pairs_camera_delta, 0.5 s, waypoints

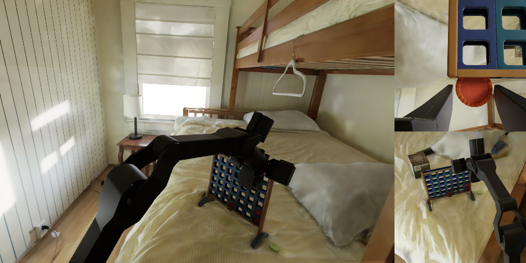R 228 123 619, 58 41 71, -68 -25 69, 34. Camera 536, 6 -95 -31

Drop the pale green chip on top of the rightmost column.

position x=-11 y=-7 z=-14 rotation rx=-0.2 ry=-0.1 rz=-0.2 grip=+11
